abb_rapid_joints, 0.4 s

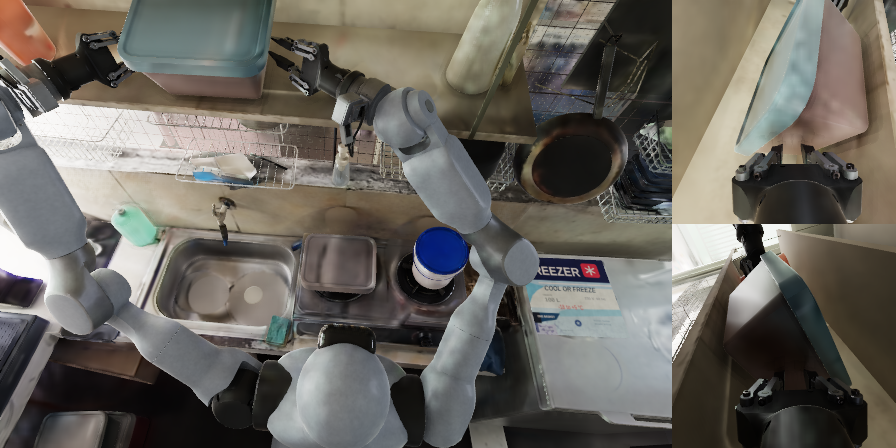R joints 65 74 -37 63 33 -14 -39, 545 181 900, 52 85 8, 20 -21 96, 26. L joints 96 36 -128 -38 -35 -15 77, 540 416 898, 80 -60 -5, -21 -21 -95, 25. Camera -81 17 1282, 53 3 -85, 8 -100 2
T_ROB_R: MoveAbsJ [65.2,73.9,-36.6,63.2,32.9,-14.3,-39.0], vmax, fine, tool0;
T_ROB_R: g_MoveTo 26.4;
T_ROB_L: MoveAbsJ [96.3,35.6,-127.7,-38.1,-34.5,-15.1,76.8], vmax, fine, tool0;
T_ROB_L: g_MoveTo 25.4;

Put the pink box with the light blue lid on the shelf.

T_ROB_R: MoveAbsJ [63.9,73.9,-36.8,64.8,32.7,-13.7,-37.7], vmax, fine, tool0;
T_ROB_R: g_MoveTo 25.8;
T_ROB_L: MoveAbsJ [97.7,34.6,-127.6,-40.5,-35.5,-16.0,75.7], vmax, fine, tool0;
T_ROB_L: g_MoveTo 25.7;
